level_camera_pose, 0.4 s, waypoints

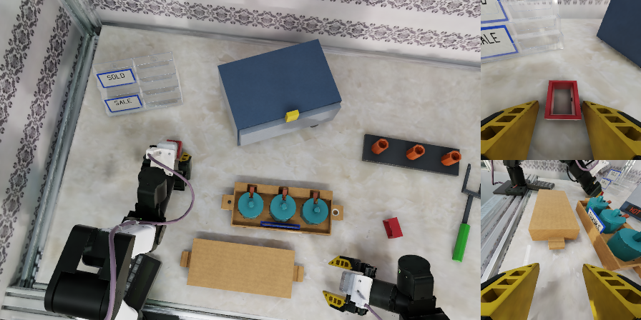R 204 895 -52, -84 48 25, 24 -8 97, 58. L -175 934 246, 10 53 84, 99 0 -12, 57. Camera 946, 0 97 24, 100 0 0
R551724237416548525524492597058 L456734312510553584599500488057

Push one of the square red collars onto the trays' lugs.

R551724237416548525524492597057 L457722309516557581596508475069
